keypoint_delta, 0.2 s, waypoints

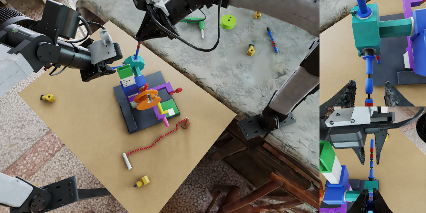R -60 426 372, -82 50 -29, -34 -2 94, 7. L -161 512 334, 49 82 29, 28 17 -95, 32. Camera 709, -2 93 37, 100 2 0

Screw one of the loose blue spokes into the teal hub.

R500499501499501504502501495 L473495492540468505541461514
